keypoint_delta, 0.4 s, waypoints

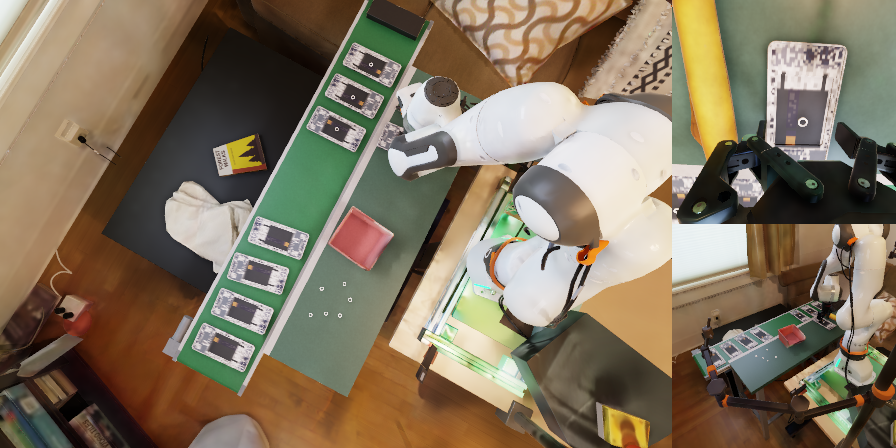R 206 1096 341, 0 100 0, -41 0 -91, 80. Camera 1407, 0 100 10, 100 0 0

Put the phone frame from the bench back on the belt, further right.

R501509500504501507498501492
